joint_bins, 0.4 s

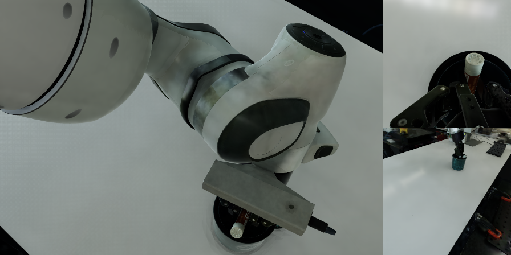R joints -12 36 -13 -107 -6 126 -33, 495 -261 79, -37 -8 -93, -21 98 0, 18. Camera 297 -318 769, 36 30 -89, 63 -77 0

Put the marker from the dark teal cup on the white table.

129 97 126 123 123 103 125 0
